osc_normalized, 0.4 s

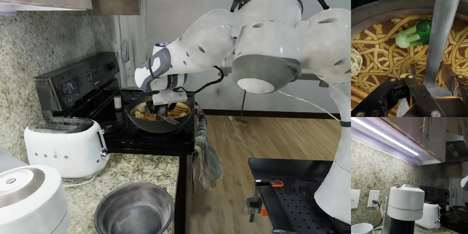R 573 -421 81, 9 -27 -96, 93 36 -1, 42. Camera 462 489 491, 4 -91 -41, -100 -5 0

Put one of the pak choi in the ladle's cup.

[0.000, 0.003, -0.001, 0.000, 0.000, 0.000, 0.06]
